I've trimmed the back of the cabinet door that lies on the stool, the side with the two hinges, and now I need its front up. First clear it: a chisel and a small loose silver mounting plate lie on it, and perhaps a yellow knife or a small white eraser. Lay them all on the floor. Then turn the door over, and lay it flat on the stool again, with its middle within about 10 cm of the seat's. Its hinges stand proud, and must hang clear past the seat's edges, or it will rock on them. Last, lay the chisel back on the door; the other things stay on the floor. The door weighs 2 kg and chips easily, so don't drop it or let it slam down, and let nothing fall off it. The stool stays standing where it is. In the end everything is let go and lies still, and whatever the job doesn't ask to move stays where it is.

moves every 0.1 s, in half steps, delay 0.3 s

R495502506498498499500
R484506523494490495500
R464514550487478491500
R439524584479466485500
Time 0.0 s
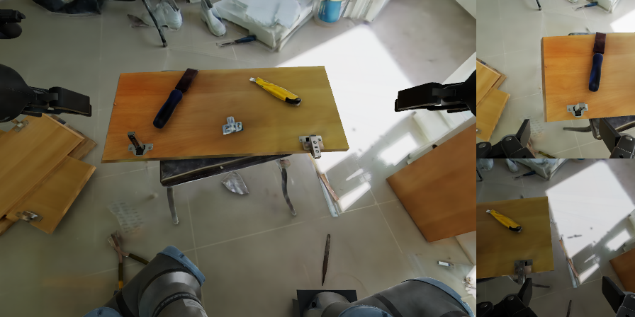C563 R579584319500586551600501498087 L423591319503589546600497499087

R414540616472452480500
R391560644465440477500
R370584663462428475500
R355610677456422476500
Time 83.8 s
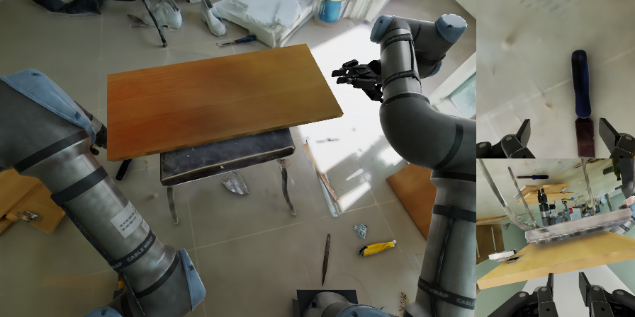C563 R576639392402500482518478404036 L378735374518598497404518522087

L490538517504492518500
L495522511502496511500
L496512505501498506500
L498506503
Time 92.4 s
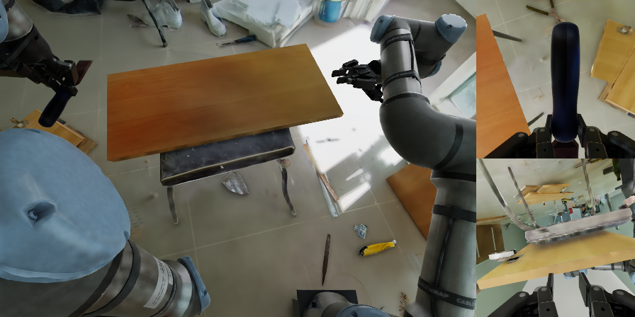C563 R576639392402500482518478404036 L389624360500600500400500507034

hold
L529504508500506500490
L600510525500518500490
L699520542500536500490
L797530546500552500490
L759526534500546500490
L795530518500552500490
L716522505500538500490
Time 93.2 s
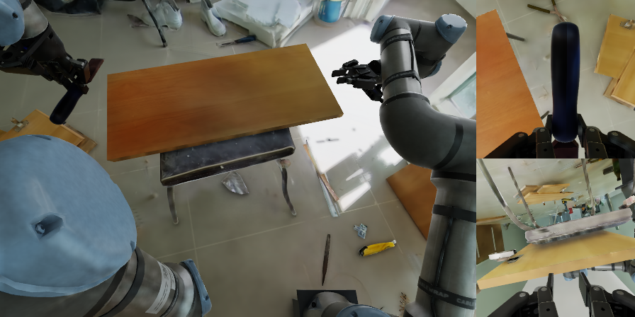C563 R576639392402500482518478404036 L400625363500600500401500513034

L726524491500540500490
L691520485500534500490
L642516484500524500490
L593510488500516500490
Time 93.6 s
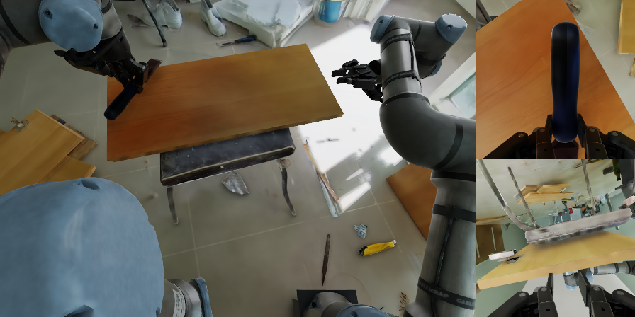C563 R576639392402500482518478404036 L436628366500600500406500535034

L550506492500508500490
L524504495
L511504495
L505502496
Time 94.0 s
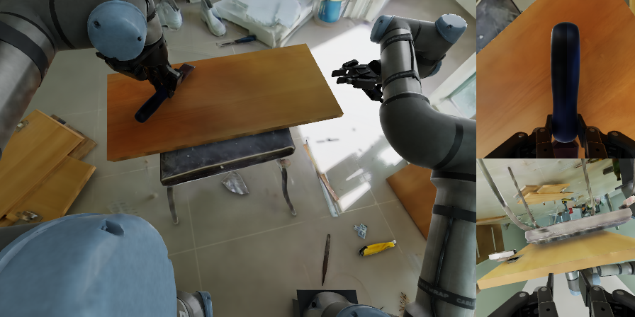C563 R576639392402500482518478404036 L452630365500600500410500544034

hold
hold
hold
hold
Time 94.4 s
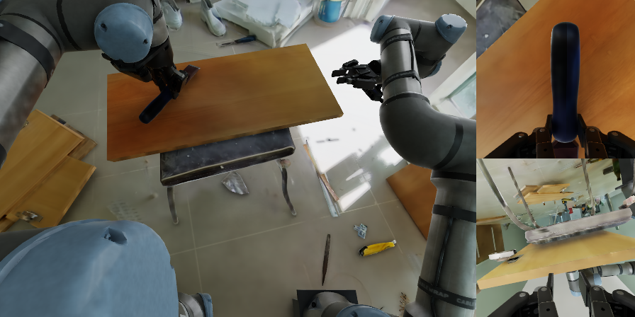C563 R576639392402500482518478404036 L454630364500600500411500545034

hold
L499510502
L499530502
L499540502
L499536502
L499528502
L499516502
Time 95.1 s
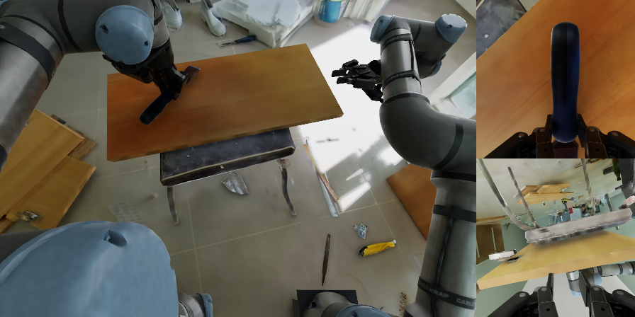C563 R576639392402500482518478404036 L454632364500600501411500545034

L499510502
L499506502
L498504499
hold
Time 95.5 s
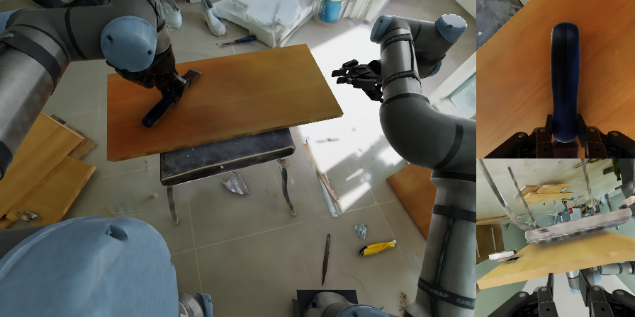C563 R576639392402500482518478404036 L454634364500600500411500545034

hold
hold
hold
hold
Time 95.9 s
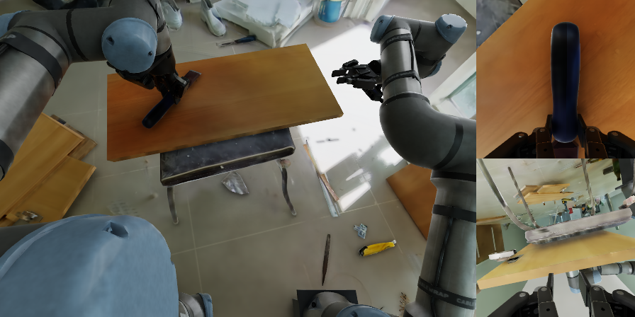C563 R576639392402500482518478404036 L454635364500600500410500545034

R500500500500500500540 L500498500500500500540
R500500500500500500540 L500496500500500500540
R500500500500500500540 L500496500500500500540
R500500500500500500540 L502496501500500500540
R500500500500500500540 L500484503500500500540
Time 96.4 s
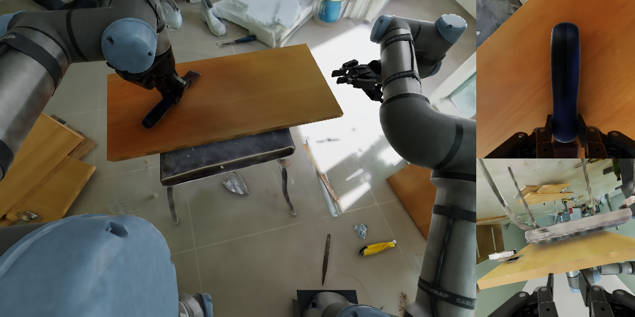C563 R576639392402500482518478404036 L454635364500600500410500545034

R500500500500500500526 L500474503500500500534
R500500500500500500512 L502464501500500500519
R500500500500500500512 L500458500500500500513
L500454500500500500511
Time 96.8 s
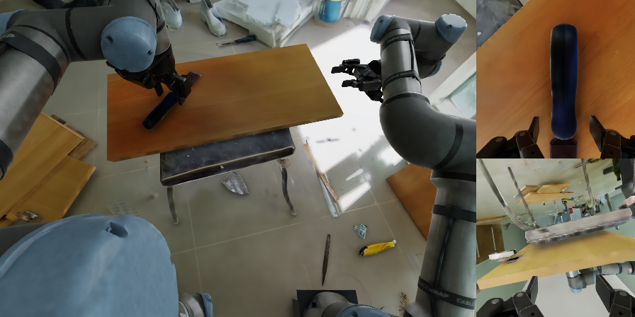C563 R576639392402500482518478404076 L454634364500600500410500545074

L500456500
L500458500
L500462500
L500466500
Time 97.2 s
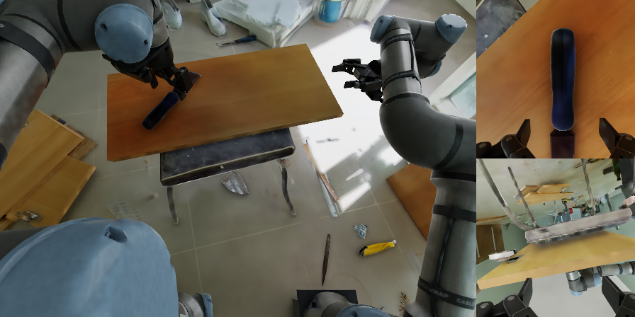C563 R576639392402500482518478404087 L454629365500600500410500545087

L500470500
L500472500
L500476500
L500478500
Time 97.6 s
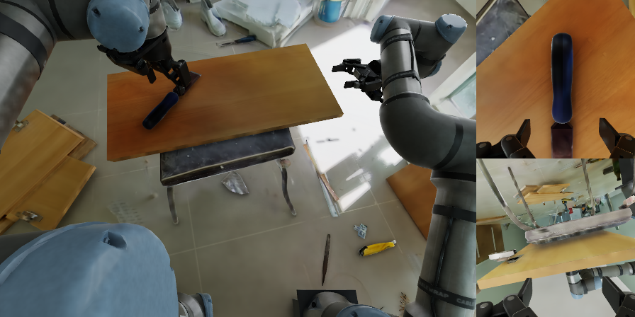C563 R576639392402500482518478404087 L454624365500600500410500545087

L500480500
L500482500
L500482500
L500484500
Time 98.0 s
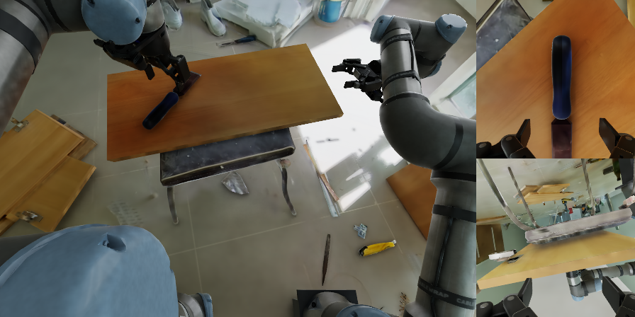C563 R576639392402500482518478404087 L454621364500600500410500545087

L500486500
L500488500
L500490500
L500490500
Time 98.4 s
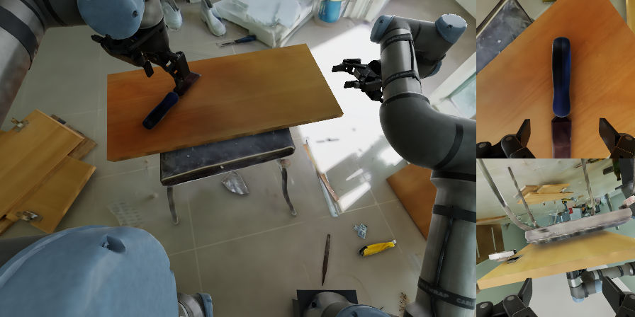C563 R576639392402500482518478404087 L454619364500600500410500545087

L500492500
L500492500
L500492500
L500492500
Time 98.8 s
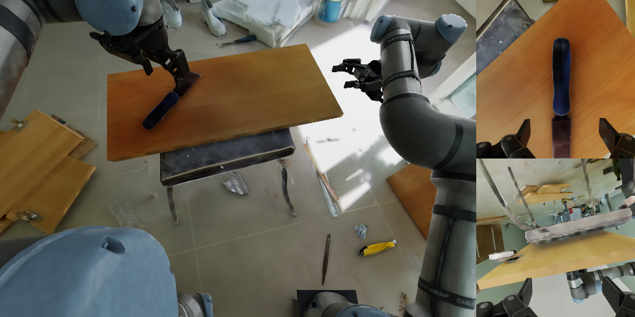C563 R576639392402500482518478404087 L454618364500600500410500545087

L502492501
L502492501
L502492501
L500492500
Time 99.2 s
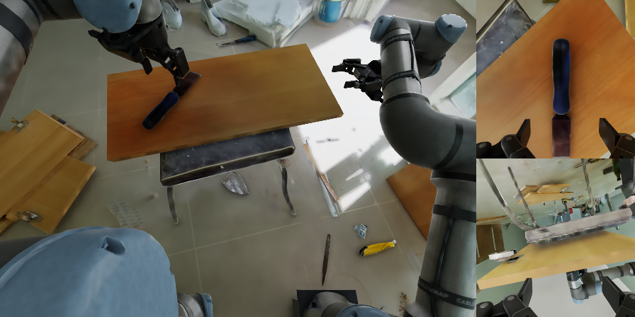C563 R576639392402500482518478404087 L454617364500600500410500545087

L500492500
L500496500
hold
hold
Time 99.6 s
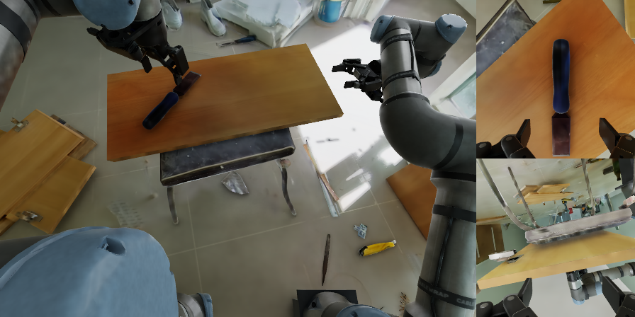C563 R576639392402500482518478404087 L454616364500600500410500545087

hold
hold
hold
hold
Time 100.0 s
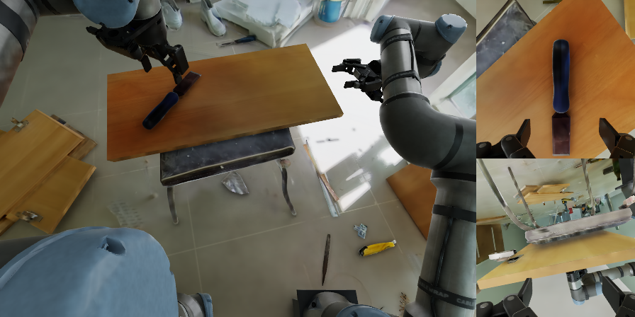C563 R576639392402500482518478404087 L454616364500600500410500545087

hold
hold
hold
hold
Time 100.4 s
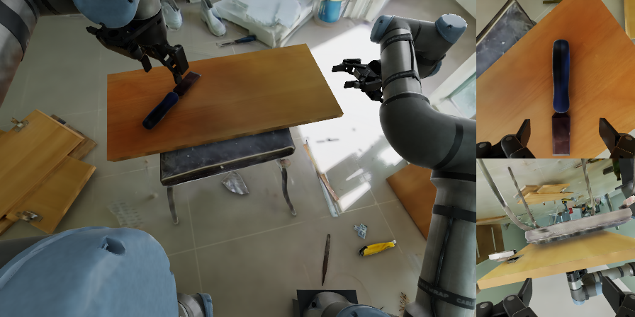C563 R576639392402500482518478404087 L454616364500600500410500545087

hold
hold
hold
hold
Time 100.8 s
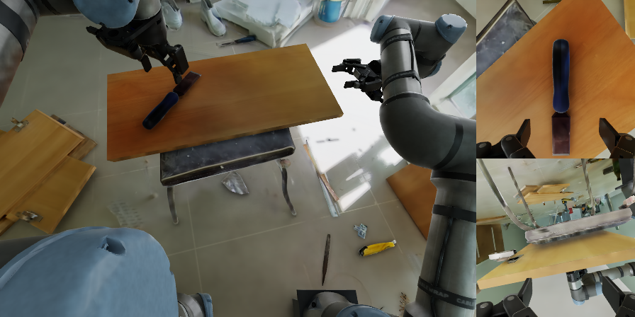C563 R576639392402500482518478404087 L454616365500600500410500545087

done
